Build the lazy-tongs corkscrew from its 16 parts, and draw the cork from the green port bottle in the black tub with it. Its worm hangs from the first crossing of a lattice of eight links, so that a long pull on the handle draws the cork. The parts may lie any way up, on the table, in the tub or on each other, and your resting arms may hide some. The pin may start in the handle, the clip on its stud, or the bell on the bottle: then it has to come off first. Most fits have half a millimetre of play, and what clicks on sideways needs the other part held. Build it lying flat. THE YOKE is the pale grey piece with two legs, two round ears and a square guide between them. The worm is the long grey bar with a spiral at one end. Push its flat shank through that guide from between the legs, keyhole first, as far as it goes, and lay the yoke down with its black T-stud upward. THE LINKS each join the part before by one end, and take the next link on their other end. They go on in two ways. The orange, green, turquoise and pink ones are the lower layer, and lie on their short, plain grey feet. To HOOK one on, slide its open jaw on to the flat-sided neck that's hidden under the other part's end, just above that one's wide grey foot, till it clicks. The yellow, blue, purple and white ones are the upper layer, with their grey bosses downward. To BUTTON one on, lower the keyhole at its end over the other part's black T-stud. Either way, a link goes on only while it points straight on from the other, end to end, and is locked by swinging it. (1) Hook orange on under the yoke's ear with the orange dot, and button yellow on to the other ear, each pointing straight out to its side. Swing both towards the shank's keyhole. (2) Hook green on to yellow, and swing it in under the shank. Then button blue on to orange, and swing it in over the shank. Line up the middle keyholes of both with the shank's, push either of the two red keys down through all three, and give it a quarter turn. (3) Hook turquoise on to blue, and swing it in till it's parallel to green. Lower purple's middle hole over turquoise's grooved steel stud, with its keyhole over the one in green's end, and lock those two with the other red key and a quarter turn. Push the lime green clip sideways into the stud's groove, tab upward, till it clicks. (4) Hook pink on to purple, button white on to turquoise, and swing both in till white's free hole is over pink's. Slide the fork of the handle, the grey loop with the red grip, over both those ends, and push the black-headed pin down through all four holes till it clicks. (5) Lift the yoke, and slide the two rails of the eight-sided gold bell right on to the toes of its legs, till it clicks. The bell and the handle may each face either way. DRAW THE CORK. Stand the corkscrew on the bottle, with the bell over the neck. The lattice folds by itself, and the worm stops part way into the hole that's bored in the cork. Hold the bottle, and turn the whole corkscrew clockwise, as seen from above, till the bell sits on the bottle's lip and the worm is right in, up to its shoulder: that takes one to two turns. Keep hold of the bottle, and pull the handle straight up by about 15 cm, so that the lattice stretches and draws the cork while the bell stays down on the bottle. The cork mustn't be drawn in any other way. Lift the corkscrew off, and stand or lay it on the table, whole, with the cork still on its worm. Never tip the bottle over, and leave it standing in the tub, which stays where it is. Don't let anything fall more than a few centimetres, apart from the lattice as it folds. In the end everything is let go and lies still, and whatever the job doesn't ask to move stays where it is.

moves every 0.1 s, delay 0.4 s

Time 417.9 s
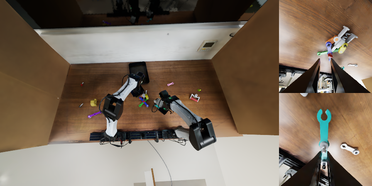C569 R545715290500600497568502573014 L496706322514598483585497553026

R484511491502507500490 L506517496498497500500
R488512490501506499490 L503520492496498501500
R492509493501506499490 L501519489495498501500
R496509497501504499490 L499516489495499501500
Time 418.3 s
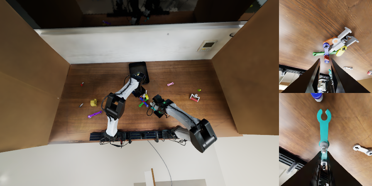C569 R536716285499600499574501568014 L499709323517597483578497562026

R499509500501503499490 L499513489495499501500
R500510500 L499512490496499501500
R500510499 L499512490496499501500
R500509500 L499511490495499501500
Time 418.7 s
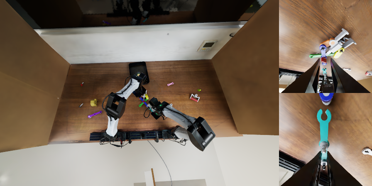C569 R532720283499600499576501564014 L501712324518597485578496563026

R500509500 L499508492496499501500
R501507499 L500505495
R502505498 L500502497
R502502498
